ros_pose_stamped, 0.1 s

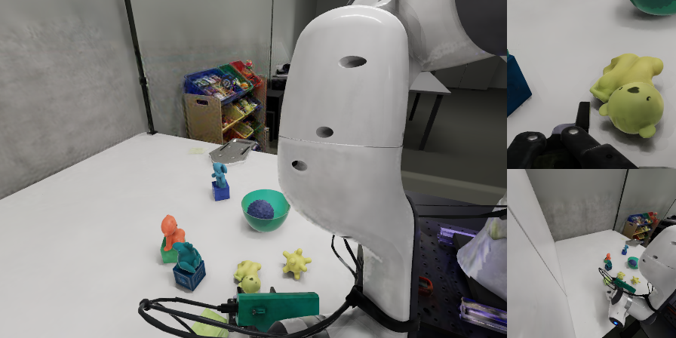R 449 148 50, 53 -77 -35, -85 -49 -20, 73. Camera 318 479 571, 33 -80 -50, -93 -38 0
pose: {position: {x: 0.4490, y: 0.1481, z: 0.0501}, orientation: {x: 0.683, y: -0.458, z: 0.530, w: 0.207}}
gripper: {position: 0.0727}

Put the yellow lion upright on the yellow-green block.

pose: {position: {x: 0.4503, y: 0.1507, z: 0.0473}, orientation: {x: 0.691, y: -0.460, z: 0.523, w: 0.193}}
gripper: {position: 0.0733}
